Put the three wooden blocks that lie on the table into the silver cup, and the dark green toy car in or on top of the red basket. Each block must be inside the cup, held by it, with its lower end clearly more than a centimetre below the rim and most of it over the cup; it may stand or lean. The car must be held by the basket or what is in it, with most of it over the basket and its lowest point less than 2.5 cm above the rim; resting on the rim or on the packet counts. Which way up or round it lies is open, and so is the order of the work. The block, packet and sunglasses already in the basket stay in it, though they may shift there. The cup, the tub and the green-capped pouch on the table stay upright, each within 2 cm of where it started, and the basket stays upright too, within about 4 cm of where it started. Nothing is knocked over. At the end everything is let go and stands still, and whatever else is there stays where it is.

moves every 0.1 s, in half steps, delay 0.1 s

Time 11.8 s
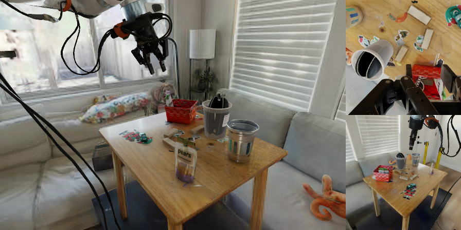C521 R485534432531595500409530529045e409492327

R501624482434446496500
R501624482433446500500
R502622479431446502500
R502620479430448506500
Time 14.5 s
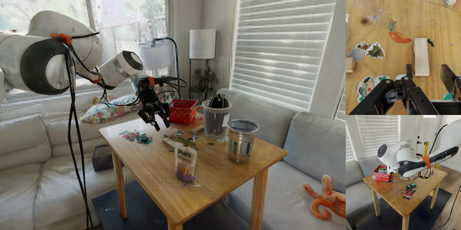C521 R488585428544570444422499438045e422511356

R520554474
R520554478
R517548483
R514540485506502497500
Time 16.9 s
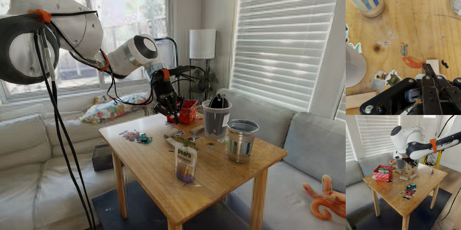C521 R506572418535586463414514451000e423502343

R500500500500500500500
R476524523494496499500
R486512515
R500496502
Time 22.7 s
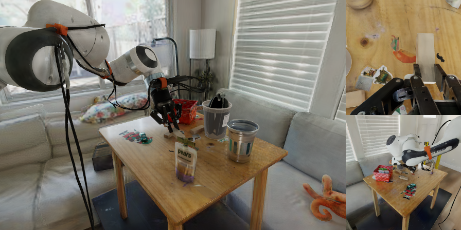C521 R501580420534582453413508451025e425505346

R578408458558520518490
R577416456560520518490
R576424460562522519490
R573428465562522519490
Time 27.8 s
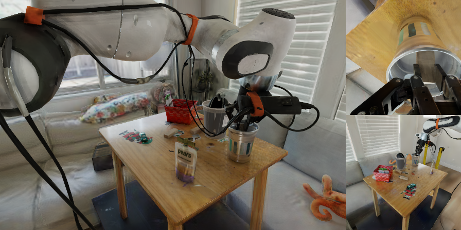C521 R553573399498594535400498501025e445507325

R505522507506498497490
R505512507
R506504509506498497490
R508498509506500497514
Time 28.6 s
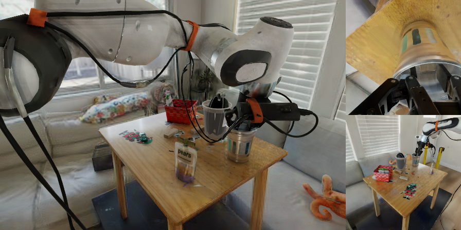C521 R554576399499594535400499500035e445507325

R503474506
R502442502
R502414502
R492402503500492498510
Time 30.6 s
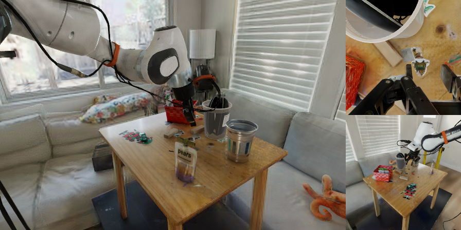C521 R515579430530593523511521403045e421495327

R516540599468432467500
R527528583475450476500
R532518567483464483500
R532508545490478490500
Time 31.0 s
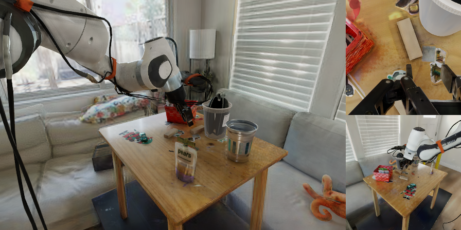C521 R514584441536591520542503409045e425498332

R530500529495490493500
R528496519497496494500
R523494514
R521496513
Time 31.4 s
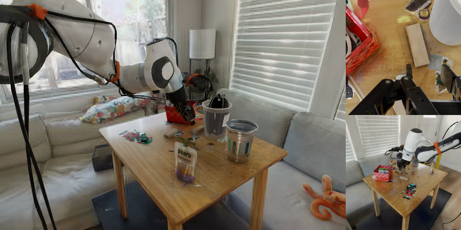C521 R515585443537591520546501411045e427500334

R519498513
R516500511
R511502506
R506502501
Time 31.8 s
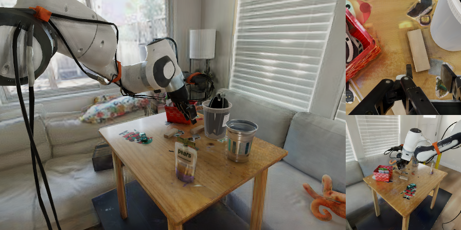C521 R517584445538590521547501412045e428500335

R502502498
R499498494
R497498494
R497498494
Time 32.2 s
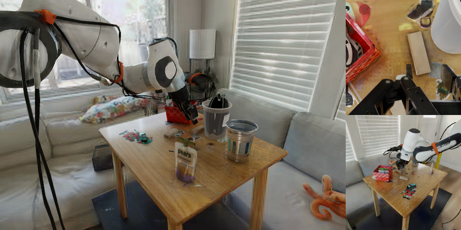C521 R518585445538590520547500412045e429501335

R497498494
R497498496
R497498496
R497498496
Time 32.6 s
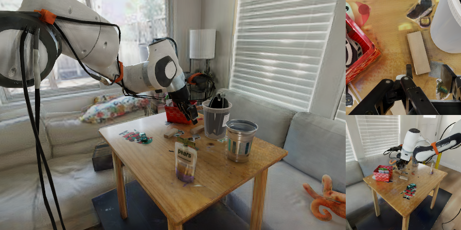C521 R518585445538590520546500411045e429501335

R497498496
R497498496
R500512500500496500500
R503526504498494500500
R505544507498492500500
R510560510500492500500
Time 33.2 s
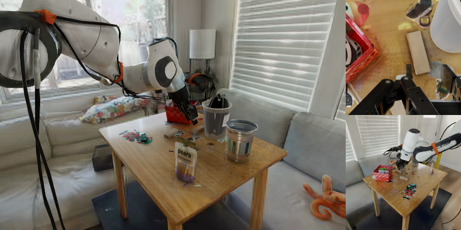C521 R518586445538591519547499411045e430502336

R513564514502492502500
R513558518504494499500
R514546520504494499500
R512536520506496499500
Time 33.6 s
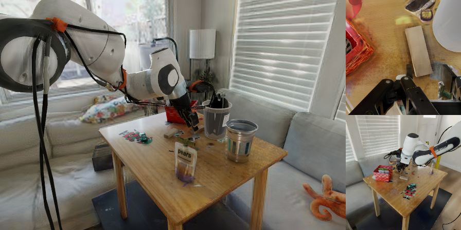C521 R519594444537591518548498412045e432503337

R507524519506496499500
R507516519506496499500
R507510517506498499490
R507506517508498499490
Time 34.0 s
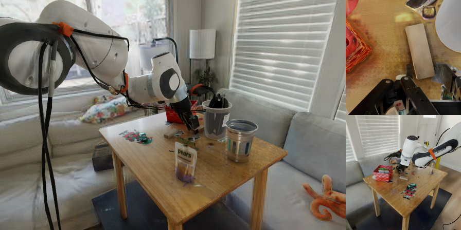C521 R519596445537591517548497412043e433504338

R507504517508498499460
R507504517508498499464
R504506513506498499467
R504504511504498499471
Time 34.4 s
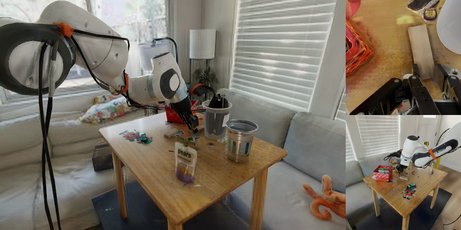C521 R520596446537591519548498413028e433504338

R504492511504498499472
R504478509502498500473
R496454509504500501490
R486432511505504505490
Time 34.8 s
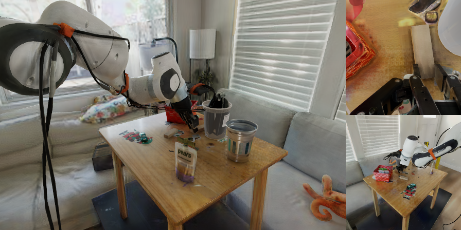C521 R520594447538590520549499413027e433504338

R457428510511514514490
R430432505514524524490
R418440486520540533490
R415448467523552539490
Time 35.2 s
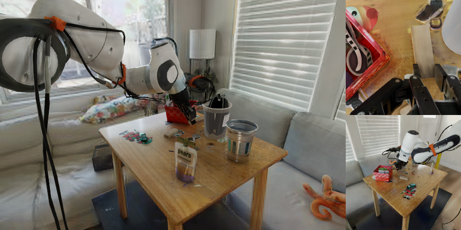C521 R515585451534591525539511409027e430502336

R431446433525570546490
R445440406527582550490
R472430387526590552490
R488424378526594552490
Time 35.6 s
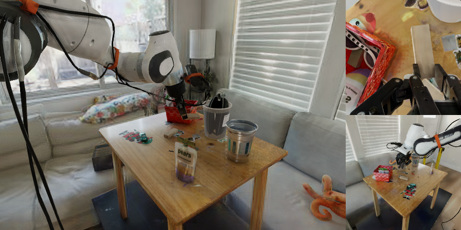C521 R509576443523593529498530405027e424497331

R509422379523594551490
R522424386521592551490
R538428394519588549490
R550428406519586549490
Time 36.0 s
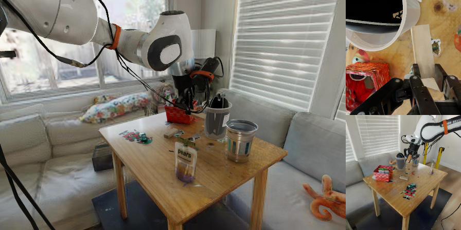C521 R516565426516594531447534423027e420494324

R564428415519584549490
R574428424519582549490
R581434431519578551490
R591442439519576551490
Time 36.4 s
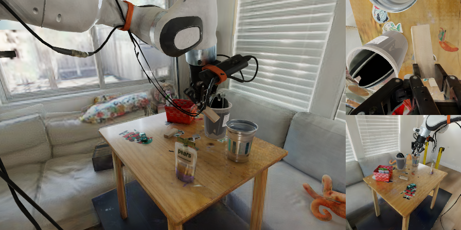C521 R528555411510594534412525459027e422494321

R589456452517568548490
R584466460516560544490
R563476478512542534490
R545482490511530528490
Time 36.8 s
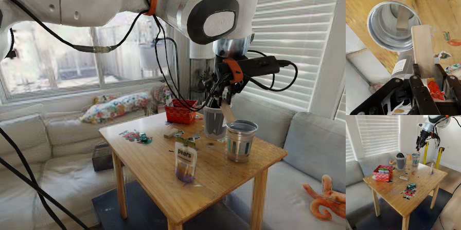C521 R541550401505593537401508493027e430497321

R521484504507514519490
R504486511506506513490
R494486513506500509490
R488486512506498509490
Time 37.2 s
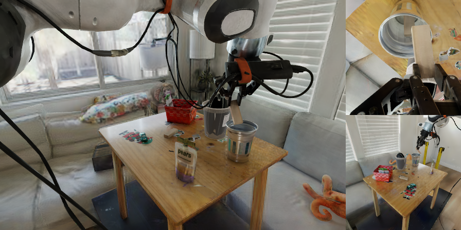C521 R546550400503592538400503502027e435500322

R486488511505496507490
R486488511505496507490
R491490508505496505490
R495494505
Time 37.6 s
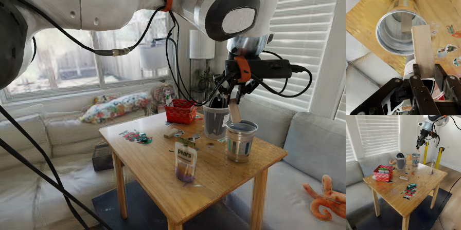C521 R544548401501592540400500501027e436500322

hold
hold
hold
hold
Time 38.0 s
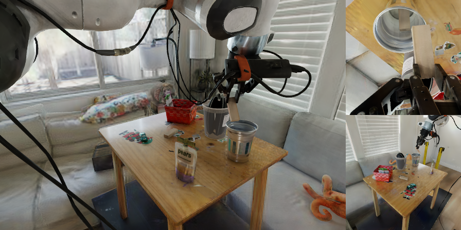C521 R544548402500591541400499501027e437500322

hold
hold
hold
R506498499506498499490
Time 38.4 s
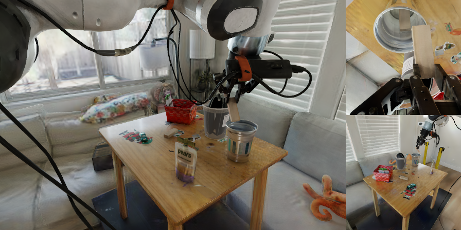C521 R544548401500591541400499500027e437501322

R514498499512500500490
R531498501524500500490
R547500500534500498490
R555516500534502498490
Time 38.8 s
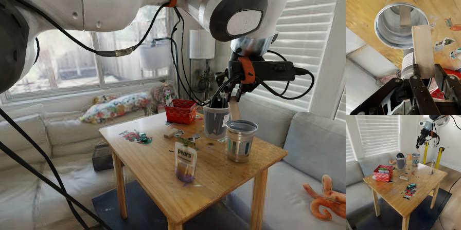C521 R546547402497587550400498498027e438501320

R557534502532504496490
R540568505520504496490
R524592508511504496490
R510602508503504495490
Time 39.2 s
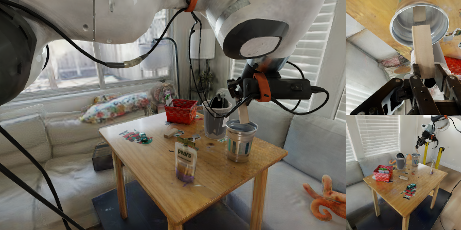C521 R553553401497579561400498498026e442503319

R501602506
R498586502
R498572498
R498556498499504496490
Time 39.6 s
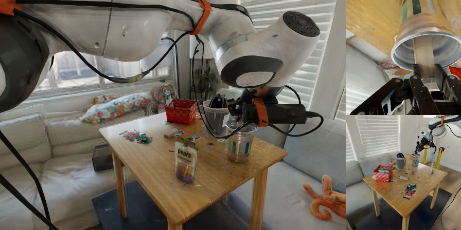C521 R553566402497579561400498498026e443504319

R500546498499504496490
R500538498499504496490
R502532498499504494490
R502524498499504494490
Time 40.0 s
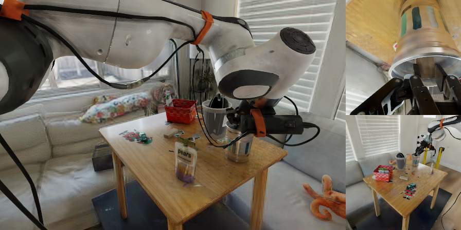C521 R553572402497579561400498498026e443504319

R502516498499504494490
R502512498499504496514
R502508498499504496509
R500506498499504496509
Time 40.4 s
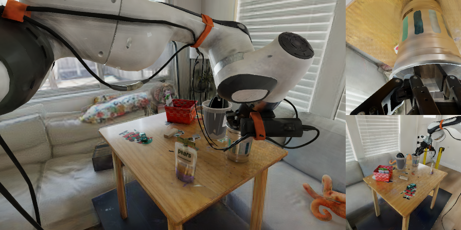C521 R554573402498579562400499498032e443504319

R496504499
R493488497
R493472497
R493444497
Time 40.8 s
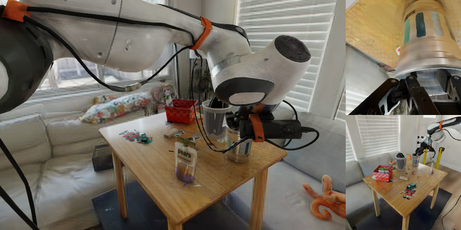C521 R554573402500579562400500499035e442504319

R495422497
R486416501496500503510
R476416502495498505510
R455442508491496506508
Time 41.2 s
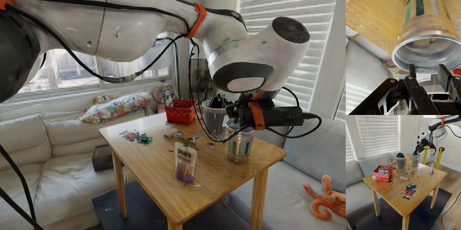C521 R553562403502578563400503500045e439502319

R437468513487494504500
R405502525480492504500
R378526532476490504500
R354544534472488503500
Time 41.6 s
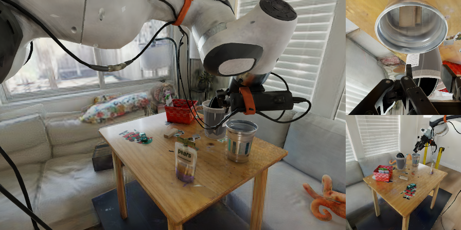C521 R542559408499580560400503494045e433498319

R346550534471490499500
R343554532471490495500
R341554531470490493500
R343554528472490493500
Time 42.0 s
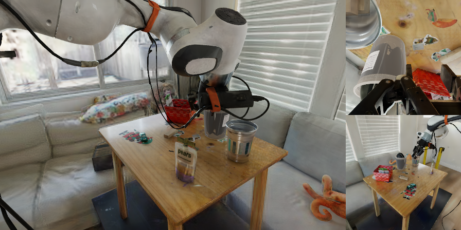C521 R519567417494586550401502485045e423494320

R345552530472490493500
R349550529475490494500
R353550530475490494500
R357548532475490494500
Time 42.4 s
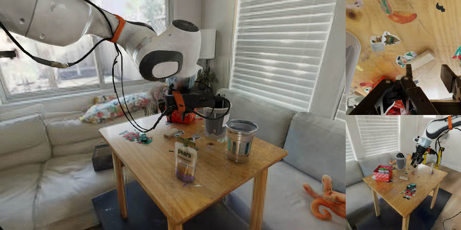C521 R494575424491592539403501476045e412491320

R362546533475488494500
R379538530479490494500
R399532528481492493500
R432520518485496495500
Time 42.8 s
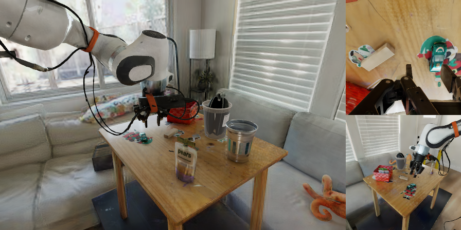C521 R472583430489595529405499468045e407490320

R457512512489500494500
R485502505493502495500
R500496502495504495500
R510494498495504497500
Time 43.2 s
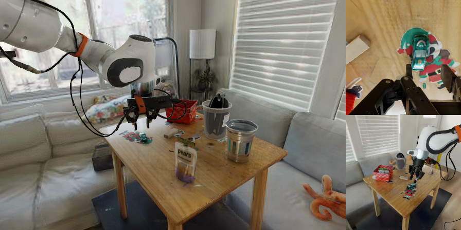C521 R465585432489596525406499465045e405490321

R510492500497504496500
R510492500497504496500
R510492500497504496500
R510492500497504496500
R507492503
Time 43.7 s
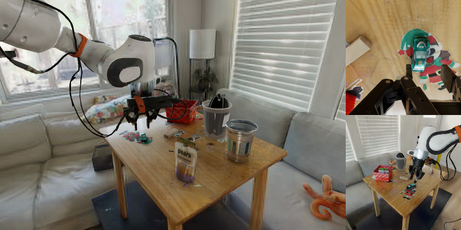C521 R466585431491597524406499466045e405490321

R505492503
R503494504
R501498504
hold
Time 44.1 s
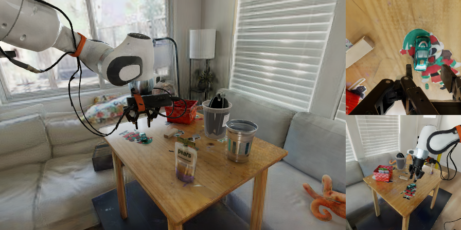C521 R467584431492597525405500467045e405490320

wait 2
R498518502
R499532504
R497550509
R498564511
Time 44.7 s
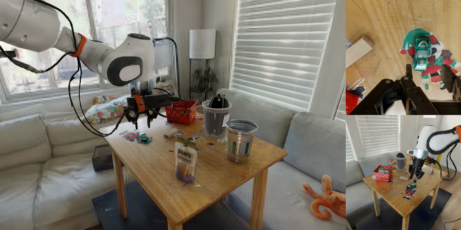C521 R466586432491597524406500467045e406490321

R498566511
R497560509
R499546506
R499536504
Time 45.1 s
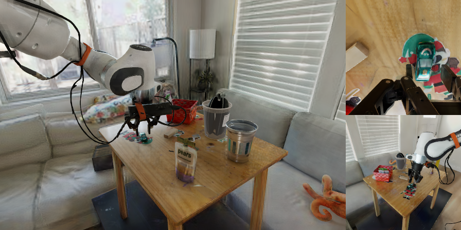C521 R466594433491597524406499467045e409491323

R498524502
R498518502
R498512500500502498490
R500508500500502498490
